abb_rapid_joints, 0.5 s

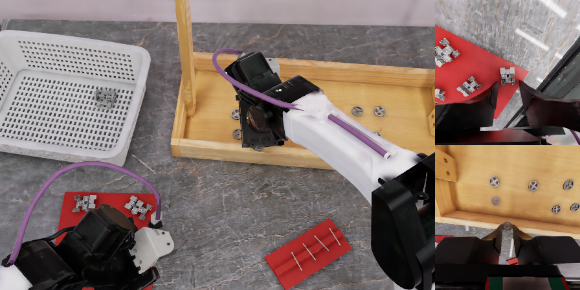R joints 32 120 96 -43 14 24, 404 -68 71, 46 3 -89, 11 -99 2, 24. L joints -41 61 25 -28 8 17, 145 162 21, 22 -39 -89, -86 -51 1, 49. Camera -23 -3 841, 47 2 -88, 3 -100 0
T_ROB_R: MoveAbsJ [32.2,119.6,96.2,-43.0,14.0,24.1], vmax, fine, tool0;
T_ROB_R: g_MoveTo 24.2;
T_ROB_L: MoveAbsJ [-40.7,61.0,25.1,-28.2,8.1,16.9], vmax, fine, tool0;
T_ROB_L: g_MoveTo 48.8;

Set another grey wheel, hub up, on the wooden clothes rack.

T_ROB_R: MoveAbsJ [33.2,118.1,94.1,-41.3,14.6,25.3], vmax, fine, tool0;
T_ROB_R: g_MoveTo 0.0;
T_ROB_L: g_MoveTo 48.6;
